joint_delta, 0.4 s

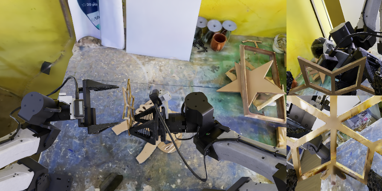R joints 41 78 27 36 -52 30, 169 14 193, -6 98 -17, 76 -6 -65, 81. L joints -24 62 16 62 57 7, 185 69 279, 12 -98 15, -93 -17 -34, 94. Camera -79 -32 834, 47 4 -88, 9 -100 0

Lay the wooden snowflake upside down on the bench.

R500500500500500500459 L495516503522498493500
